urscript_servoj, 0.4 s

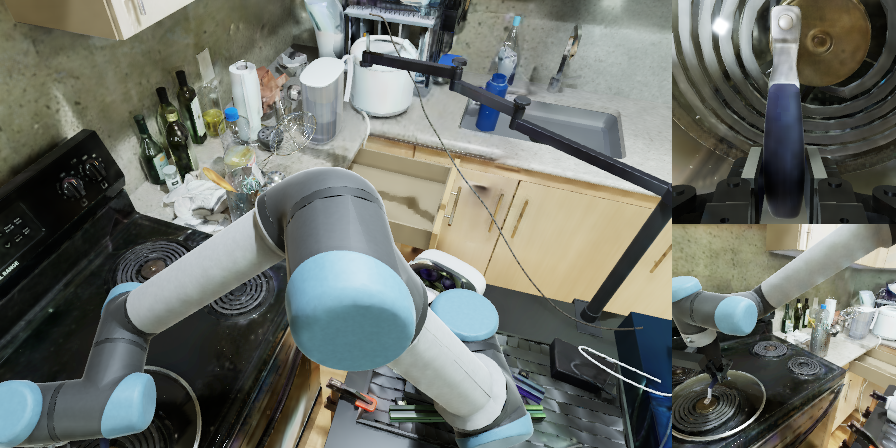R joints -157 -57 93 -127 -108 -98, -305 579 290, 28 14 -95, -51 86 -2, 18. Camera -482 92 1109, 68 20 -71, 28 -96 0
servoj([-2.7452, -0.9920, 1.6276, -2.2239, -1.8832, -1.7117])
rq_move(200)

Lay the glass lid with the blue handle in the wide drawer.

servoj([-2.7472, -1.0333, 1.6041, -2.1627, -1.8819, -1.7131])
rq_move(255)
